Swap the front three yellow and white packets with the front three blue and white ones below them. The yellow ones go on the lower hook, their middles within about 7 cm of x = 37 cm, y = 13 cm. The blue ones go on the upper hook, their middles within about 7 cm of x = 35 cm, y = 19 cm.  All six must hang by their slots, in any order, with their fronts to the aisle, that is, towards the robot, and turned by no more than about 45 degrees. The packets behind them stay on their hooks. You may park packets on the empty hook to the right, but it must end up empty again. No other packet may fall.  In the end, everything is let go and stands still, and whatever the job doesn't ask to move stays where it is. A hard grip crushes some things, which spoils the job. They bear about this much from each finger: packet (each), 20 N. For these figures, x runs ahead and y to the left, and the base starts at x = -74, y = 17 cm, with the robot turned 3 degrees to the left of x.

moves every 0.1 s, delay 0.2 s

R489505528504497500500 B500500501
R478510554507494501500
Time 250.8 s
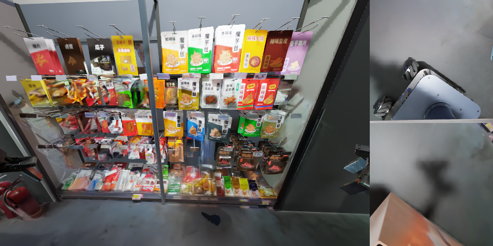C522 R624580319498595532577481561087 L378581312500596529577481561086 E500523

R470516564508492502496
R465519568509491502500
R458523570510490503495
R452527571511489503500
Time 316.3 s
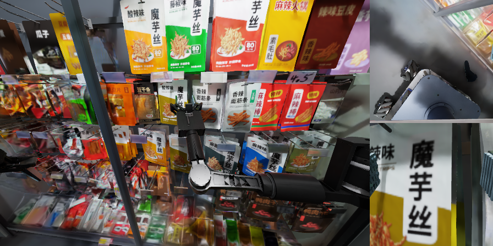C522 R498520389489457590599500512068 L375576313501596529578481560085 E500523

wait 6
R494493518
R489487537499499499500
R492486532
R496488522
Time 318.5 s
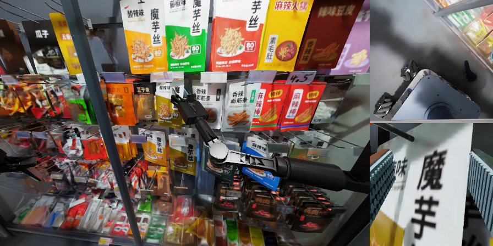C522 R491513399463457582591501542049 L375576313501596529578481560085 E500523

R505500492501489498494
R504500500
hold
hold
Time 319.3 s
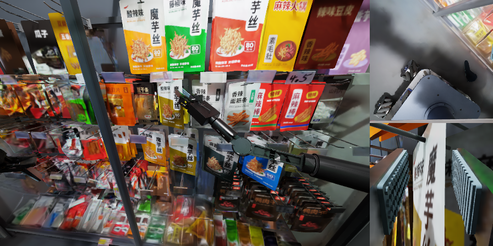C522 R493514393441458569576500565030 L375576313501596529578481560085 E500523

hold
hold
hold
hold
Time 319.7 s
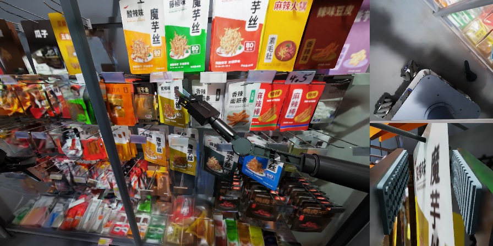C522 R493514393441458569576500565030 L375576313501596529578481560085 E500523

hold
hold
hold
hold
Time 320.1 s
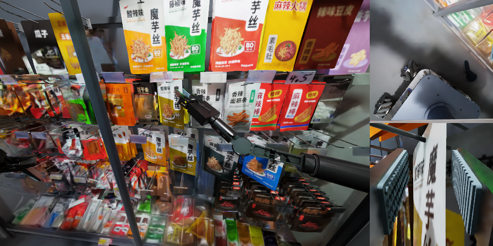C522 R493514393441458569576500565030 L375576313501596529578481560085 E500523

hold
hold
hold
hold
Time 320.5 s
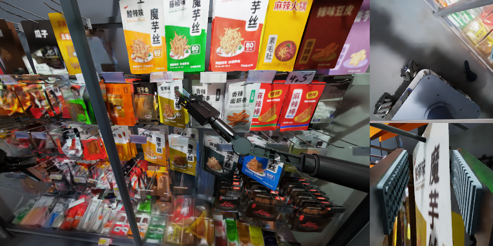C522 R493514393441458569576500565030 L375576313501596529578481560085 E500523

hold
hold
hold
hold
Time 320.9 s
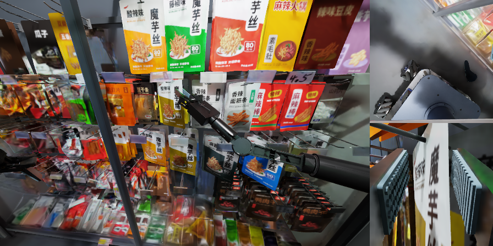C522 R493514393441458569576500565030 L375576313501596529578481560085 E500523

hold
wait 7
R495498510501499500500
R490496519501497500500
R492497510501494500485
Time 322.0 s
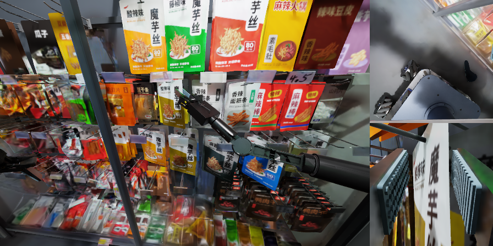C522 R492514394441458568575500566030 L375576313501596529578481560085 E500523

R495498498501491500485
R498499498501495499481
R500500501501500498495
hold
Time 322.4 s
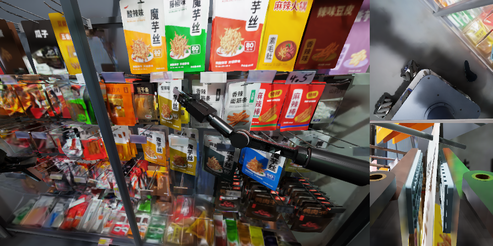C522 R488513396434457562568501573010 L375576313501596529578481560085 E500523

hold
hold
hold
hold
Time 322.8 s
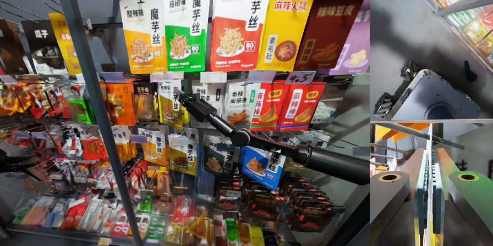C522 R488513396434457562568499573002 L375576313501596529578481560085 E500523

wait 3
R500498492499496501500
R500495484499493502500
R499495472499490501500
R498497463498486501500
R500495467500489501500
R500494473500494500500
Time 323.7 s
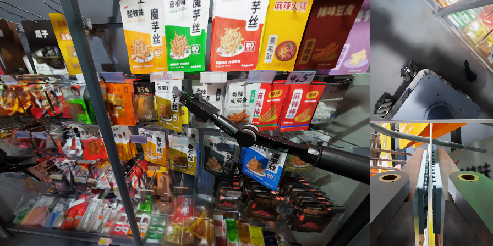C522 R488512389429457556560504580002 L375576313501596529578481560085 E500523

R498493477497497501500
R498491479496499502500
R499495475493496504500
R499500471492494505500
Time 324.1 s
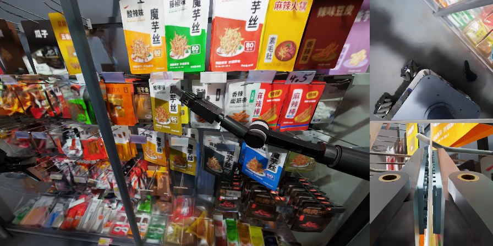C522 R487509375423458548550508586002 L375576313501596529578481560085 E500523

R505516469496493503500
R511530467499492500500
R511552477503495498500
R509569485505497498500
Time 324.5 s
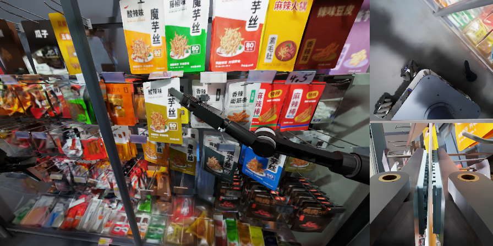C522 R488512361421458543540518590002 L375576313501596529578481560085 E500523

R515579490503500499500
R521580492502503499500
R522581495501505499500
R521581497500506499500
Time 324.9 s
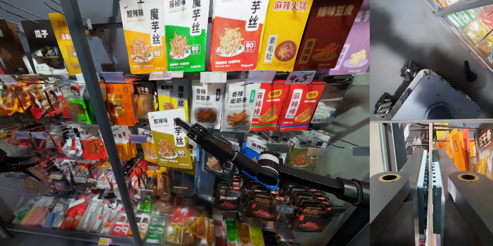C522 R493541355419457539538511592002 L375576313501596529578481560085 E500523

R514579498499507500500
R509578499499509500500
R504563508498509501500
R502548518497507502500
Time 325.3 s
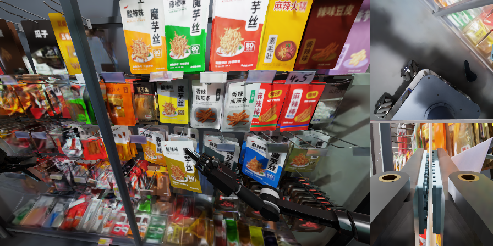C522 R501575354423457547548509587002 L375576313501596529578481560085 E500523

R502522527497503502500
R502503532
R503491524500501501500
R501486514
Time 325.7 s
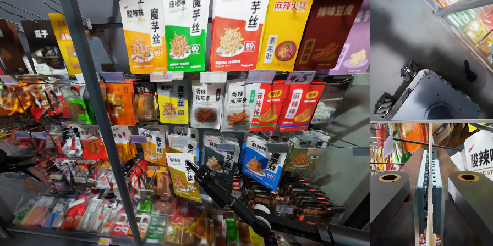C522 R503592363427458554554513583002 L375576313501596529578481560085 E500523

R501481509
R501477505
R500486502
R500497501
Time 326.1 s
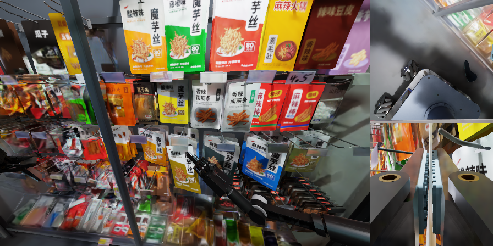C522 R503587369428457555555514582002 L375576313501596529578481560085 E500523

hold
hold
R501500500504501506500
R501500500508502512500
R499501499509502514500
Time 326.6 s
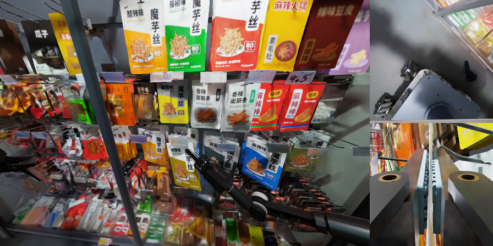C522 R503582369428457555555513583002 L375576313501596529578481560085 E500523

R499500499509502514500
R498500499505500508500
R497500498
hold
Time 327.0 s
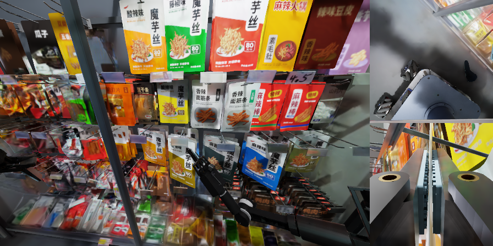C522 R504583370441437550555514582002 L375576313501596529578481560085 E500523

hold
hold
hold
hold
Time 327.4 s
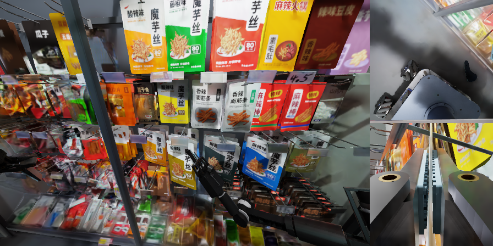C522 R504583370441436549554514583002 L375576313501596529578481560085 E500523

R502495500499500498500
R505491499498500497500
R506491500498501498500
R504493500498501498500
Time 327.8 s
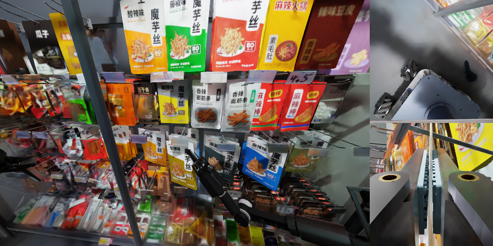C522 R504581369440437550554514583002 L375576313501596529578481560085 E500523

R503494501
R502495503
R501497505
R501499506
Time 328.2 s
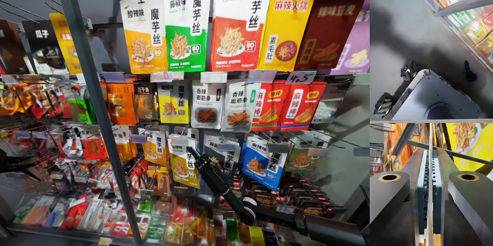C522 R506579369439439551555514582002 L375576313501596529578481560085 E500523

R501500506
R500501505
R500503504
R500504504
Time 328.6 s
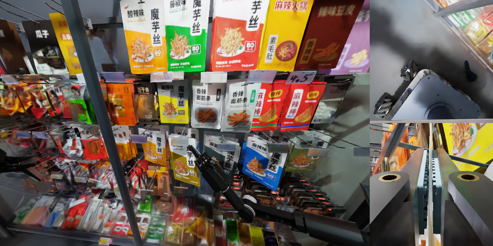C522 R506578372439440552556514582002 L375576313501596529578481560085 E500523

R500505504
R500505505
R500502503
hold
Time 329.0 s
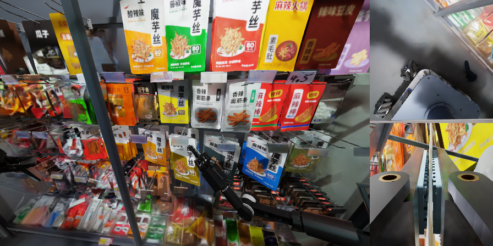C522 R507579374439440552556514582002 L375576313501596529578481560085 E500523

hold
hold
R500503502501499498500
R500506504502499496500
R499508507501498494500
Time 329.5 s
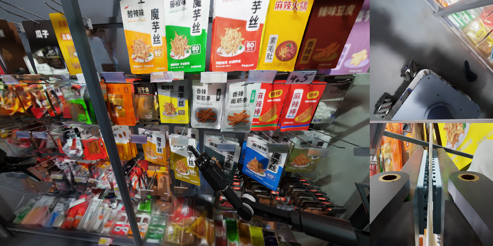C522 R507580375439440552556514582002 L375576313501596529578481560085 E500523

R499510509500497493500
R500510511501496491500
R500510513501494490500
R500510515501493488500
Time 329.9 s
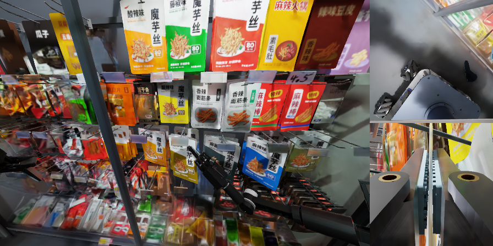C522 R506584377432445548553508585002 L375576313501596529578481560085 E500523

R500509516502493486500
R501504510502497492500
R500500503
hold
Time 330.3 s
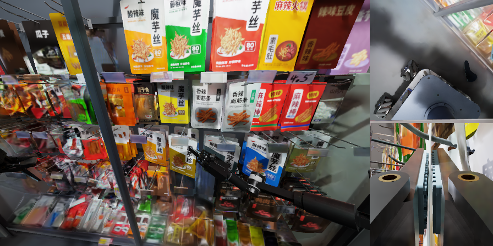C522 R505588382419456540544500590002 L375576313501596529578481560085 E500523

hold
hold
hold
hold
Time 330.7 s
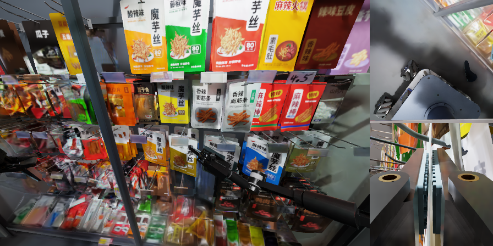C522 R506588384419457540545498589002 L375576313501596529578481560085 E500523

hold
hold
R500500500500500500522
R500500500500500500522
R500500500500500500516
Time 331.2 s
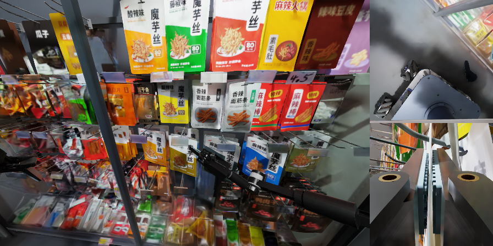C522 R506588384419457540545498589002 L375576313501596529578481560085 E500523

hold
hold
hold
hold
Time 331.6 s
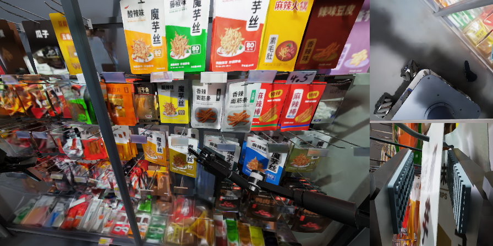C522 R506588384419457540545498589023 L375576313501596529578481560085 E500523

R510505495
R519510490
R528515486
R535518483
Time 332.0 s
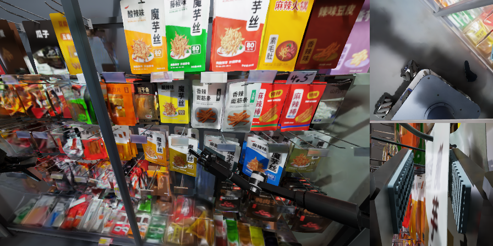C522 R508589382419457540544498590023 L375576313501596529578481560085 E500523

R540515473499508500500
R543510463498516501500
R558509454497514501510
R570507449498510501510
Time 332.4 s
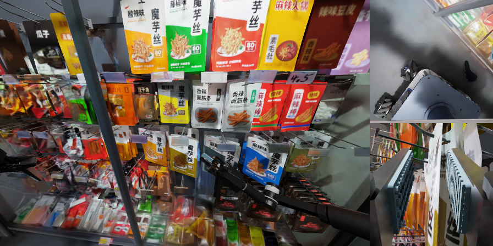C522 R521594374421457543549497587023 L375576313501596529578481560085 E500523

R578505460499510500515
R582506471499510499510
R587505479500509499512
R590504484500509500508
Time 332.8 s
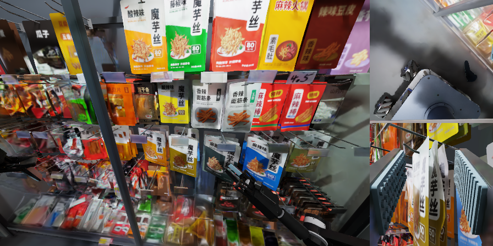C522 R553596353431457559565500576036 L375576313501596529578481560085 E500523

R589504487500509499509
R587504489499508499506
R577501494500507500505
R568500498500505499500
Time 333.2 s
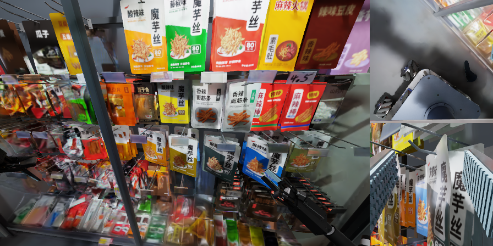C522 R591598346440457567574500567047 L375576313501596529578481560085 E500523

R559498504500503499500
R553495509500503500500
R529497506
R506499501
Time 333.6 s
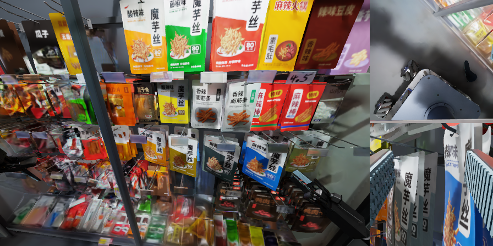C522 R620598346444458572579500562049 L375576313501596529578481560085 E500523

hold
hold
hold
hold
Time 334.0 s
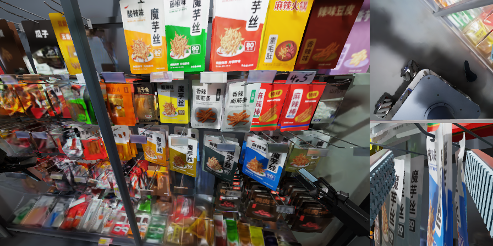C522 R624597347445458572580501561049 L375576313501596529578481560085 E500523

R493499519501499499485
R486497538501498499485
R485494535501499500487
R487492527
R488492519
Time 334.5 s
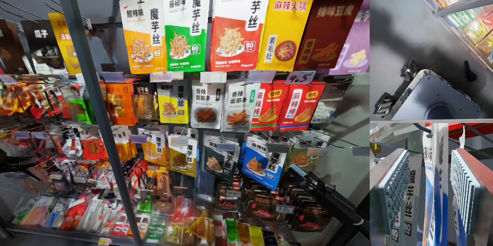C522 R621596357444458571579499562029 L375576313501596529578481560085 E500523

R489491514
R489491512
R489492510
R489492509
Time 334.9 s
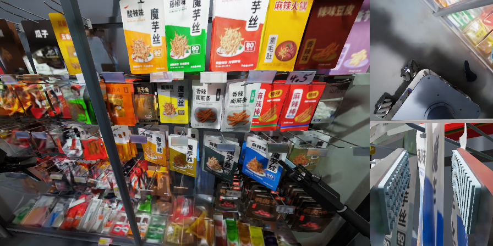C522 R616593365444457571579499562029 L375576313501596529578481560085 E500523

R489492509
R495495509500500500489
R501498508500500500489
R501499505500500500482
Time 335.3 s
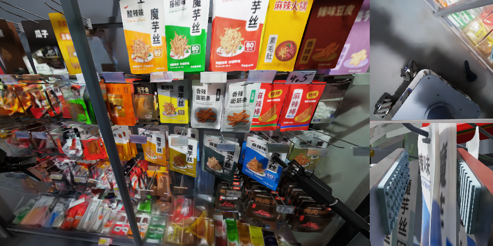C522 R612590368444457571579499562029 L375576313501596529578481560085 E500523

R500499501500500500492
hold
hold
hold
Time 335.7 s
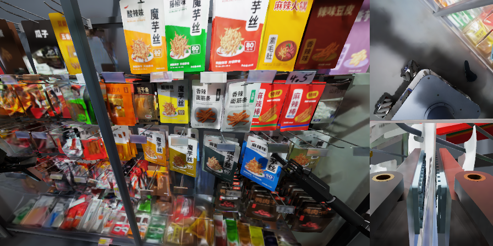C522 R612590370444457571579499562006 L375576313501596529578481560085 E500523

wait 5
R500500500500500500505
R500500500500500500505
hold
hold
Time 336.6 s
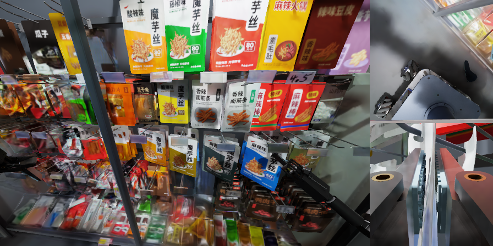C522 R612590370444457571579499562007 L375576313501596529578481560085 E500523

hold
hold
hold
hold
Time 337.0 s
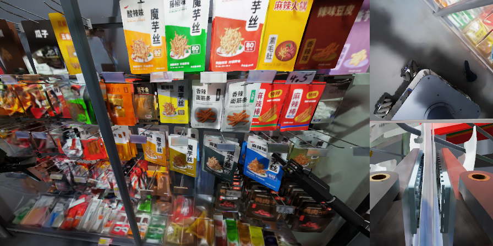C522 R611590370444457571579499562008 L375576313501596529578481560085 E500523

hold
hold
hold
hold
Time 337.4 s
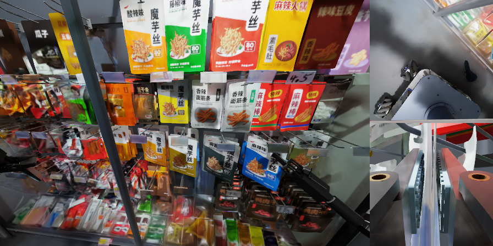C522 R611590370444457571579499562008 L375576313501596529578481560085 E500523

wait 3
R500500500500500500510
R500500500500500500510
R501500500500500500507
R501500501
hold
hold
